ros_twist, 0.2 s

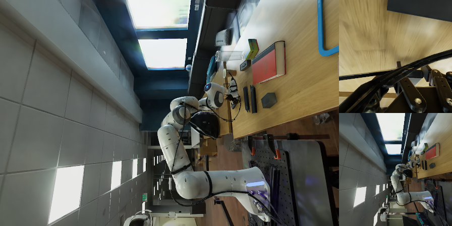R 529 464 17, -11 56 -82, -98 -20 0, 42. Camera 193 -828 516, 18 98 4, 0 4 -100

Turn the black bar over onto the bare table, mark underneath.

twist: {linear: {x: -0.002, y: 0.002, z: -0.001}, angular: {x: 0.00, y: 0.00, z: 0.00}}
gripper: {position: 0.003}
